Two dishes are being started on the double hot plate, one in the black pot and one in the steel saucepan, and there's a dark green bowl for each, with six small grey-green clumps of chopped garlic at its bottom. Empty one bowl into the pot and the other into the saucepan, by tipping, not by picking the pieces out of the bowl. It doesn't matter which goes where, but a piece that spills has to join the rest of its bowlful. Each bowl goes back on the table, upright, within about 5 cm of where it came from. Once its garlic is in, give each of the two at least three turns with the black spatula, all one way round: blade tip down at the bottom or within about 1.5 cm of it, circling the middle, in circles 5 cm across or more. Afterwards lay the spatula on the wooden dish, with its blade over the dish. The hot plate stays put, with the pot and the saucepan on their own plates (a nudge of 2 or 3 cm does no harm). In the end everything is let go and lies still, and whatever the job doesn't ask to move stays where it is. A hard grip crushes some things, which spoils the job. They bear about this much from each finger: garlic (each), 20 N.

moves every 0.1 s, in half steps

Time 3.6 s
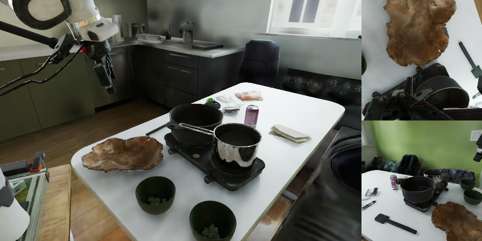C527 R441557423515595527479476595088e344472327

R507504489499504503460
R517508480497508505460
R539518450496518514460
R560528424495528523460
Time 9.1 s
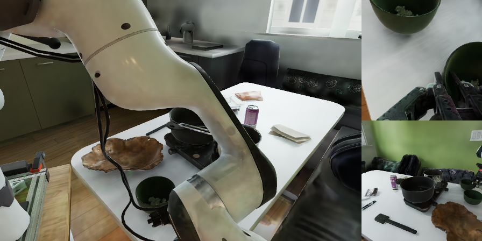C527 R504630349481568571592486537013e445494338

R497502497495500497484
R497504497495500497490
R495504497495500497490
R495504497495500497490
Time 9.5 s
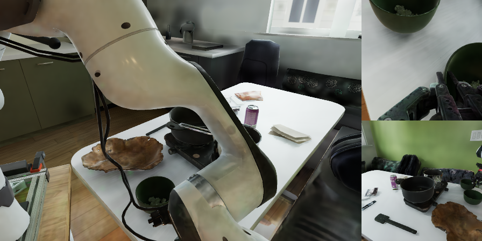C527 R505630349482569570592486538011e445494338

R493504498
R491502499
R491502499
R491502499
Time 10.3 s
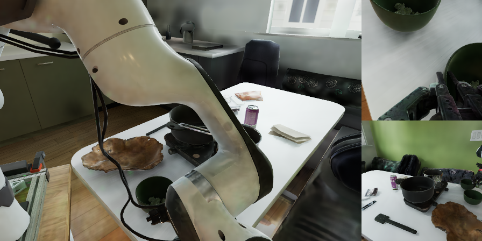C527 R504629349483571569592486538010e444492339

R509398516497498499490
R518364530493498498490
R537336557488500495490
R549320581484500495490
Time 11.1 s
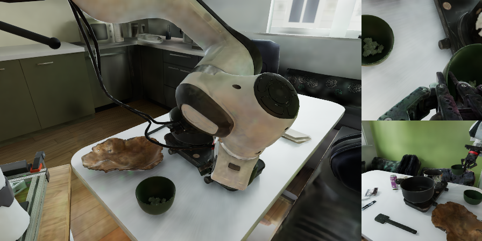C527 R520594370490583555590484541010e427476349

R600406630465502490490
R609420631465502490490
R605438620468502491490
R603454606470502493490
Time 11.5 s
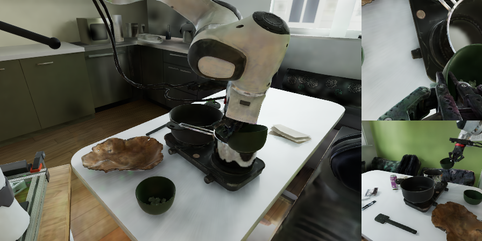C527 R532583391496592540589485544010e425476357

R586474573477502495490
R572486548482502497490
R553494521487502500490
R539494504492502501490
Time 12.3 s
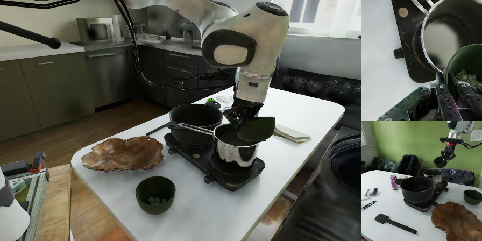C527 R541582400499595531588486545010e430481362

R516486497
R510490499
R506494500
hold
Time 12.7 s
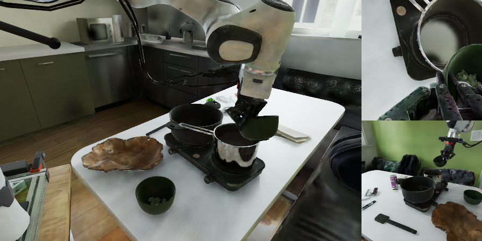C527 R543581399498595531589488544010e431482362

hold
hold
R496500501
R496498501
R496498501
R496498501
R496498501
R496498501
R496498501
R496498501
R496498501
R496498501
R496498501
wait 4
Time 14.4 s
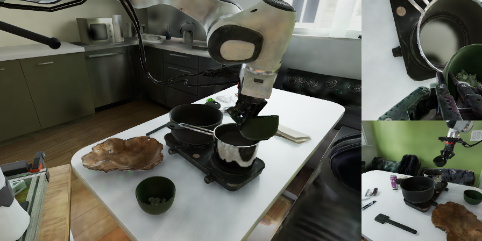C527 R543580400498595531589488545010e431482362

hold
R497500499
R497502497
R497502499
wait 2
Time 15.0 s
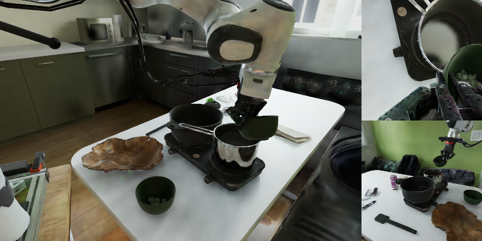C527 R542580399497595531589488545010e431482362

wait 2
R500502500495500497490
R500502500487500494490
R499506504470500486490
R501510508457500478490
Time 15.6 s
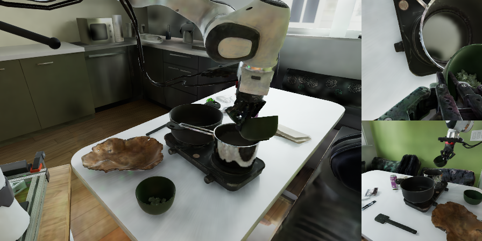C527 R542581399500598522588489546010e429481364

R497512518438500469490
R494514521428500464490
R491514526420500460490
R494516527418500459490
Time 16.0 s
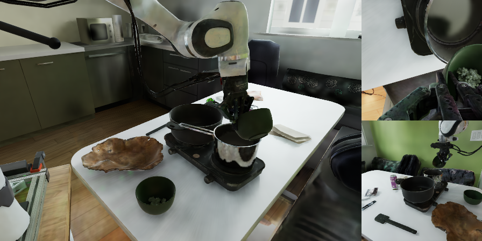C527 R540583402516597484586494551010e424480373

R498512526415500458490
R504510526413500458490
R508504525409502460490
R514494529409502458490
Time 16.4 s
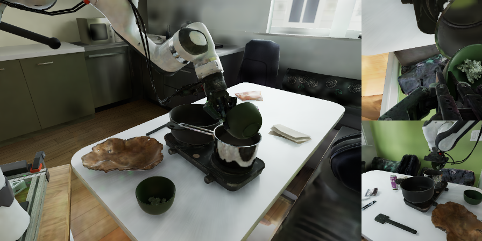C527 R535585406533578446585500553010e418485387

R523486533416500460490
R526484536421500462491
R529484531435500468491
R530484528445500471491
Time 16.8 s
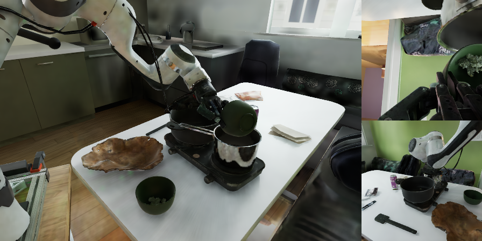C527 R534585409543549424585506552010e416497401

R529484524457500476491
R526482521462500481491
R523482518472500486491
R518482517477500488491
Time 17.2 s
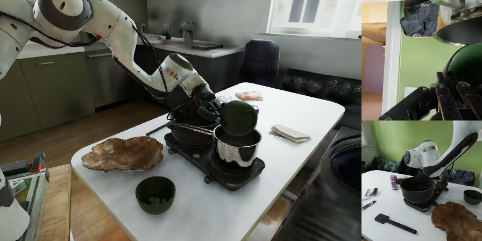C527 R535585411546535418586507551010e416505407

R517484514487500492491
R516484510492500496491
R516486503504500501491
R515486500512500505491
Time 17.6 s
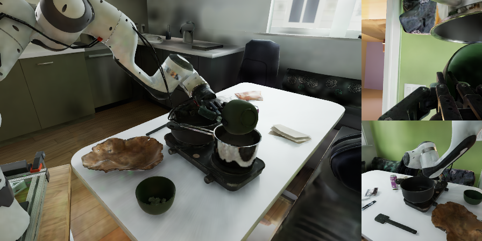C527 R536584411546533418586506551010e416506407

R513490489529500512491
R510494478547500521491
R499494456567500531491
R487492439582498539491
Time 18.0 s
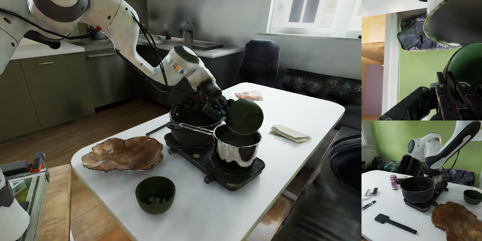C527 R539583408543553427586501551010e417497400

R470494426591498542491
R455494418596496543491
R437500415597494542491
R429508416597492540491
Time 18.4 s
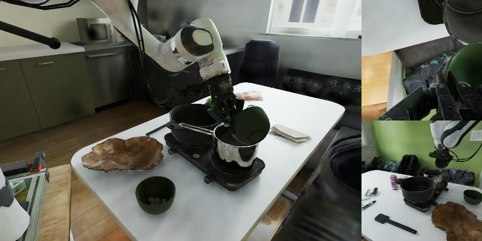C527 R536583393527588460588495548010e418479378

R422520414594492537491
R421528412591492534491
R423542409586492531491
R426550406582494528491
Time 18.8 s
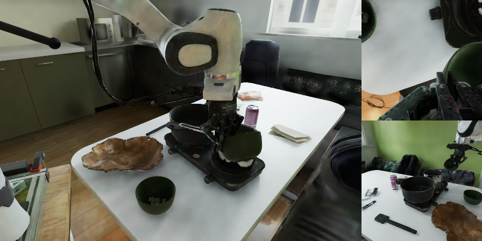C527 R525589378507600505589492545009e415471360

R430564405579494525491
R430574405577496524491
R435588407572496523491
R444602411570496522491
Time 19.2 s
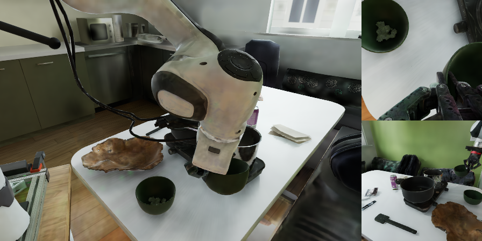C527 R511599361492590542590488541009e420472350

R456620422562496518491
R469634430555498516491
R493626452541498510491
R510614472529498505491
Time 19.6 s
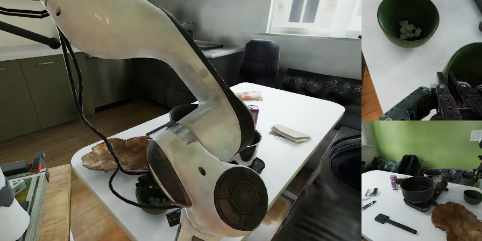C527 R501617350485576563592487538009e433481344

R524590490520498502491
R530568501513498500491
R530542503510498499491
R530528501508498498491
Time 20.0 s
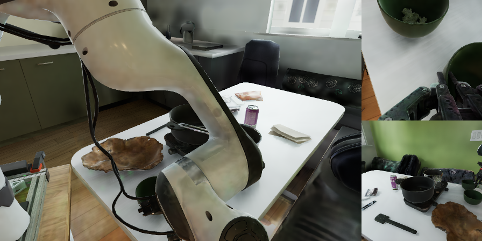C527 R501627349482573566591487539009e441489343

R528514497508500498491
R526508496507502496491
R524504497507502496491
R522504495508502498491
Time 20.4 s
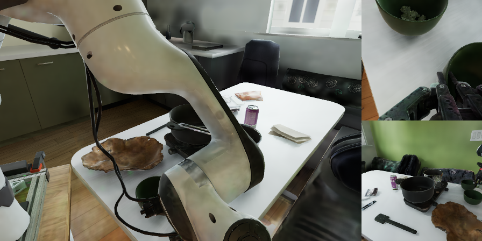C527 R501628349482573566591487539009e442490342

R520506496508502498491
R520506498508502498491
R518506496506500498491
R511506496
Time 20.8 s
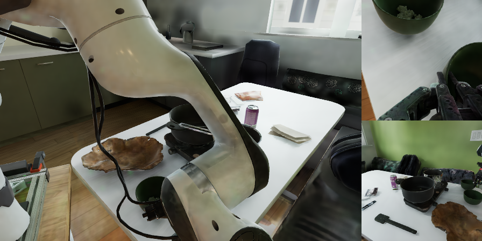C527 R503628349483572568591485538009e443491342

R506506500
R503504501
hold
hold
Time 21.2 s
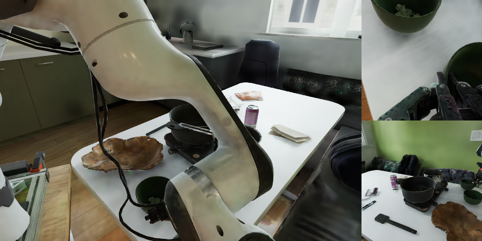C527 R504628349483571569591484538009e444492341

R496502501
R496502501
R496502501
R496502501
R496502501
R496502501
R496502501
R496502501
R496502499
R496502499
R496502499
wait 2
R496502499500500500527
R496502499500500500527
R497502499500500500526
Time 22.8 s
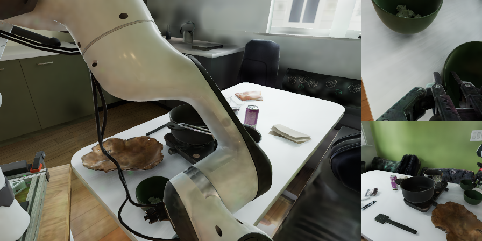C527 R503629349483571569591485538023e444492341

R501500497499500498517
R505498496499500498509
R507498496
R506498498
R506498498
R506496498
R504496499
R504496499
R504496499
R503490497
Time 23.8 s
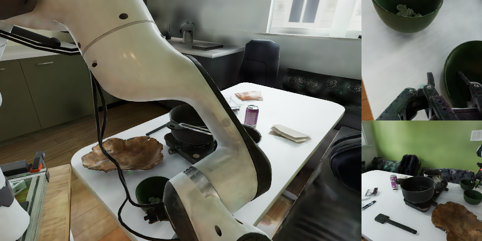C527 R504629349483571568591485538036e444492341

R503484497
R500462494
R496442489
R477398486501498502500
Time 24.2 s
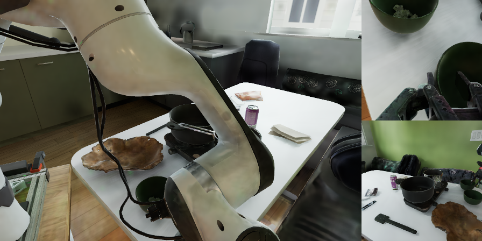C527 R506625348485572568591483539036e441490341

R457360489501496504500
R416344508500490506500
R383342527501486508500
R342382559501482510500
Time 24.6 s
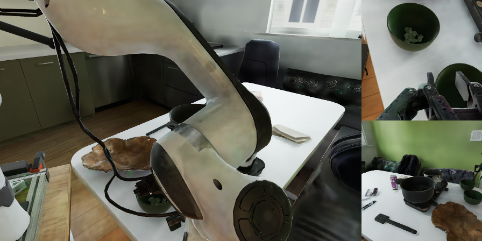C527 R499605348481572567588483544036e430479341

R316422582501480510500
R319486591501482510500
R336532590501484508500
R380554565497490505500
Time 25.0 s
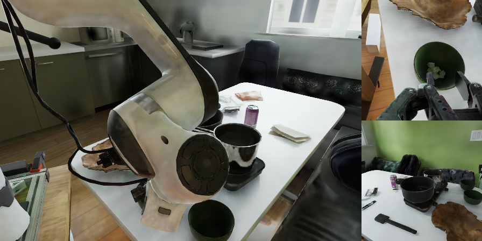C527 R477601360472570566584485552036e416470343

R420558545499494503500
R457538522
R480518510
R493508504
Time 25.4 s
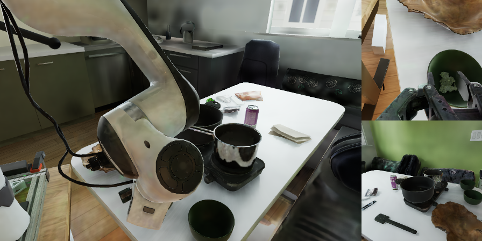C527 R470607364470570564583487554036e415469344

R495504504
R495504504
R495504504
R494504502
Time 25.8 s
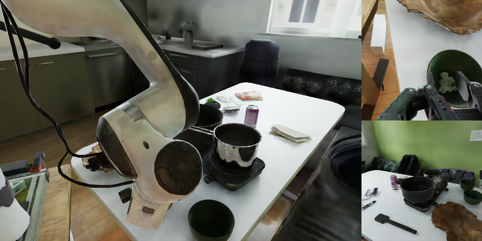C527 R470607364470570565583486553036e415469344

R496502501
hold
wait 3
R496510508
R490520514
